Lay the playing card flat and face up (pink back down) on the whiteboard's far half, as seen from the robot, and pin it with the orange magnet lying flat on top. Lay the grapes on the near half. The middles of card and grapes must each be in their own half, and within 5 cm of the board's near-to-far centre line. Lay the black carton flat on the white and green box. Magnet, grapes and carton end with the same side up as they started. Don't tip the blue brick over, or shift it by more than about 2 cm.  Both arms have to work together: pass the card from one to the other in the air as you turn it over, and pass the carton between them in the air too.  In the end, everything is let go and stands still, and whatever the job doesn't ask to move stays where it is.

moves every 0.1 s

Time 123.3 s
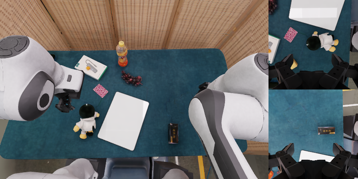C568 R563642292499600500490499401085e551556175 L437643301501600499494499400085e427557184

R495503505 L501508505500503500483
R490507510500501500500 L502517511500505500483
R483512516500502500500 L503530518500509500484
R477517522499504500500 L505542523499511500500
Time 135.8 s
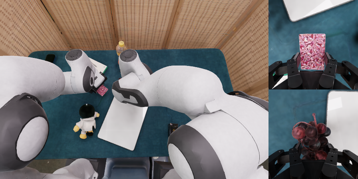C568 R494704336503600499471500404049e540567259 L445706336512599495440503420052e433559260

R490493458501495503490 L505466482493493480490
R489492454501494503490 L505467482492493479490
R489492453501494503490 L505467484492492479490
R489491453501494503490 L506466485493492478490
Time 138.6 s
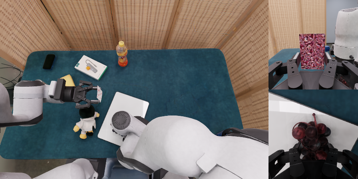C568 R488713276502600500501500400049e536557239 L458659310600501499499502400052e415557252

R488504508500502502490 L498501498
R488503509500503502490 L499501498
R488503509500503502536 L499501498
R490503507500502502536 L500501499
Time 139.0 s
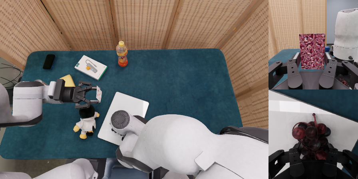C568 R487713278501600500500500400052e535557240 L457659310600500500500501400052e414557253

R493503504500501501536
R496502501500501501530
R499491500500501504518
R500479499500500508506
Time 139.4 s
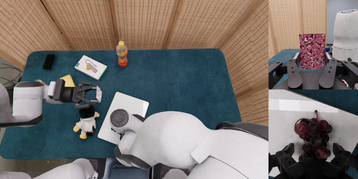C568 R484714279498600500499500400085e535558241 L457659310600499500500500400052e414557253

R501464500500500513500
R507452500502499517500
R515452501504499514500
R517450506505498516495e502477418
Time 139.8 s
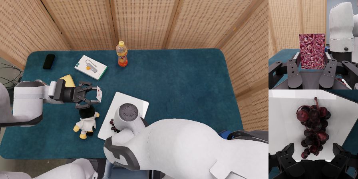C568 R479705280481598497497496400085e539555236 L458659309600499499499500400052e414557253

R516449508506498519495e496480413
R511449512505498523495e496485420
R503447516505498528500e498488429
R496445521505498532500e500491441
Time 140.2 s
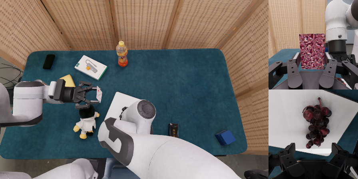C568 R481696282464593497497496400080e540551223 L458659309600500499499500400052e414557253

R490444526506498533500
R489447529506499532500
R491453526505499529500
R490457522504499529500
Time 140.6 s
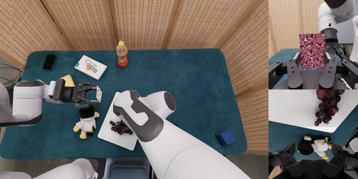C568 R477683290439579499498497400080e542550216 L457659310600500499499500400052e414557253

R490459521504499529500
R489459522505500529500
R488459523505501529500
R487459523505501529500
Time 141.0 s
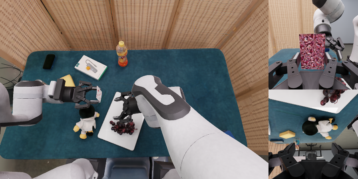C568 R474670297418557499499497400080e544550219 L457659310600500499499500400052e414557253

R486461524505500529500
R486462525504500530500
R486462527504501530500
R486463528504502531500
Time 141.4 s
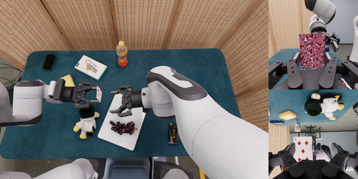C568 R470660303406533498501496400080e547551226 L457659310600500499499500400052e414557253

R485465527505502529500
R488473521505502522500
R485480516505502518500
R482483512505502515500
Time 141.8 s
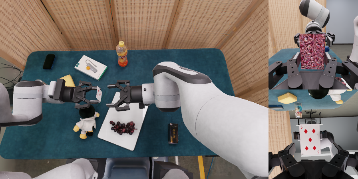C568 R467655308401516498501496400080e550553235 L457659310600500499499500400052e414557253

R483484508505502513500
R482487505505502510500
R482488504505502509500
R483488502505502508500
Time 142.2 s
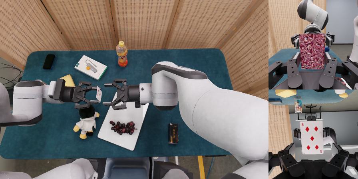C568 R462653309400508499501496400080e551555240 L457659310600500499499500400052e414557253

R485488502505502507500
R486489502505502507500
R486489502505503507500
R486489502504503507500
